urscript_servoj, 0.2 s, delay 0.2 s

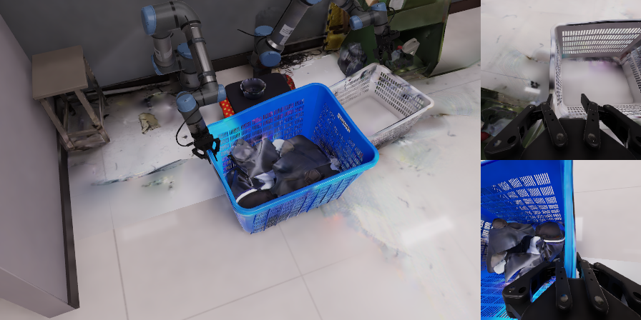R joints -91 -115 -96 -32 100 1, 717 -323 351, 43 17 -88, 4 -98 -17, 26. L joints -11 -118 -99 -38 61 63, 384 838 307, 52 13 -84, 19 -98 -3, 63. Camera 1612 -508 1650, -54 19 -82, 35 94 -1
servoj([-1.5836, -2.0072, -1.6826, -0.5658, 1.7514, 0.0105]) # right
rq_move(180) # right
servoj([-0.1952, -2.0581, -1.7218, -0.6644, 1.0673, 1.1073]) # left
rq_move(71) # left

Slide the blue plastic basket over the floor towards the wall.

servoj([-1.5827, -1.9982, -1.6740, -0.5732, 1.7563, 0.0098]) # right
rq_move(255) # right
rq_move(70) # left
